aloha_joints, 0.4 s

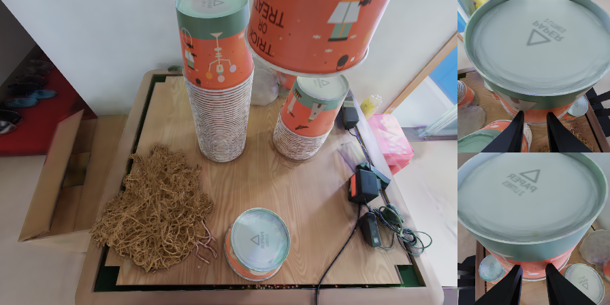R joints -82 62 61 -113 -104 22 59, 483 -151 529, 22 78 -59, 96 -27 -1, 25. L joints 89 -30 -71 87 107 -43 -65, 520 -5 534, -17 -75 -64, -98 22 0, 25. Torso joints 20. Base. Camera 220 24 609, 52 0 -85, 0 -100 0
[1.561, -0.520, -1.238, 1.524, 1.860, -0.744, -1.140, 0.25, -1.426, 1.089, 1.068, -1.976, -1.821, 0.377, 1.038, 0.25, 0.020, 0.000, 0.000, 0.000]

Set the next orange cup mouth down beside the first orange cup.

[1.524, -0.467, -1.261, 1.563, 1.782, -0.738, -1.120, 0.25, -1.348, 1.227, 1.068, -2.113, -1.769, 0.336, 0.963, 0.25, 0.020, 0.000, 0.000, 0.000]
